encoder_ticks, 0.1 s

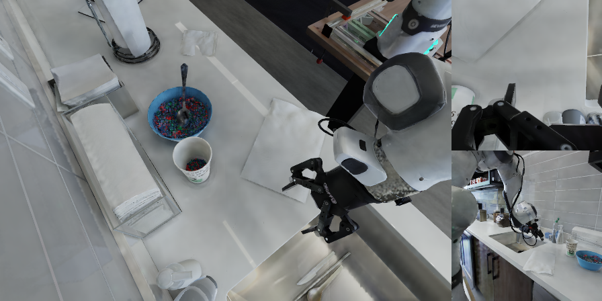R joints 37 35 -19 -112 -43 166 76, 664 211 257, 48 -18 -86, 24 97 -7, 88. Camera 837 218 739, -24 -37 -90, -83 55 0
2463,2443,1832,771,1556,3936,2908,88

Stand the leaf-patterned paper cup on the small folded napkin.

2514,2452,1736,740,1482,4013,3001,88
